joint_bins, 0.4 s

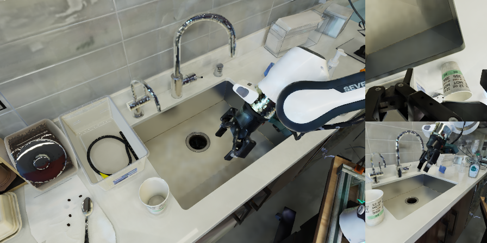R joints 26 -15 -19 -147 36 151 -63, 504 105 332, 32 41 -86, -66 74 11, 88. Camera 412 491 931, 32 -54 -78, -86 -51 0

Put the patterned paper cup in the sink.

153 155 114 147 214 121 35 255
